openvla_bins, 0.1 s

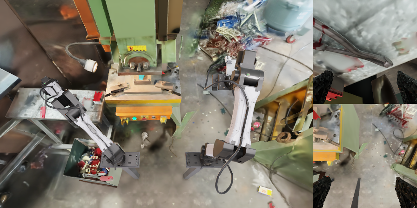R 308 -93 801, 4 -4 100, 100 -1 -4, 94. L -559 -29 1169, 7 22 97, -82 -54 18, 94. Camera 984, -2 -48 -88

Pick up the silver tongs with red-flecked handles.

128 128 128 128 128 128 255 128 129 130 127 128 123 255
